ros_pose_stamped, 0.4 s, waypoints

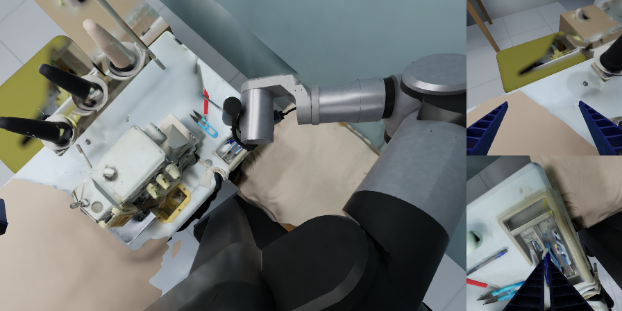R 221 -289 36, 0 0 -100, -96 26 0, 8. L 437 331 230, 78 -19 -60, -26 -97 -3, 103. Camera 169 -201 727, 2 -4 -100, -60 -80 2
right_pose: {position: {x: 0.2210, y: -0.2894, z: 0.0357}, orientation: {x: 0.606, y: -0.795, z: -0.001, w: 0.000}}
right_gripper: {position: 0.0083}
left_pose: {position: {x: 0.4371, y: 0.3306, z: 0.2302}, orientation: {x: 0.885, y: -0.123, z: 0.446, w: 0.044}}
left_gripper: {position: 0.1034}

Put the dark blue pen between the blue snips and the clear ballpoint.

right_pose: {position: {x: 0.2562, y: -0.2769, z: 0.0385}, orientation: {x: 0.425, y: -0.905, z: 0.001, w: -0.004}}
right_gripper: {position: 0.0000}
